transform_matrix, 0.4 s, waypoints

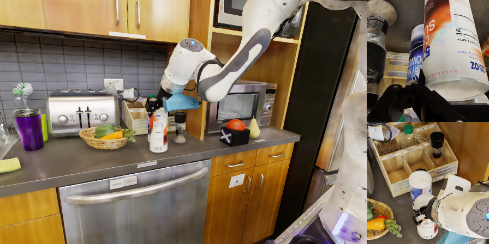R 635 242 159, 64 -5 -77, 8 100 0, 70. Camera -50 658 367, 74 -60 -29, -62 -79 5
matrix: -0.765 0.083 0.639 0.635 0.063 0.997 -0.054 0.242 -0.641 -0.001 -0.768 0.159; gripper: 0.070

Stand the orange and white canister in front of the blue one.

matrix: -0.765 0.083 0.639 0.636 0.064 0.997 -0.054 0.242 -0.641 -0.001 -0.767 0.158; gripper: 0.087
